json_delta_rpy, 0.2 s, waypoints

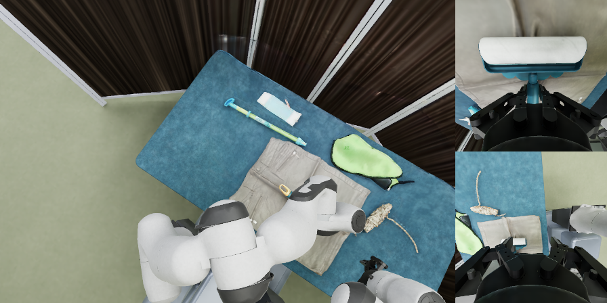R 327 -249 300, -1 1 -100, -100 3 1, 85. L 448 -33 49, -3 36 -93, -100 -1 2, 26. Camera 224 173 1219, 17 13 -98, 63 -78 0

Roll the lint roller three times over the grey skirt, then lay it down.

{"left": {"position": {"x": 5.5, "y": 54.1, "z": 3.2}, "rotation": {"roll": 2.4, "pitch": -1.2, "yaw": 1.6}, "grip": 0.00}}
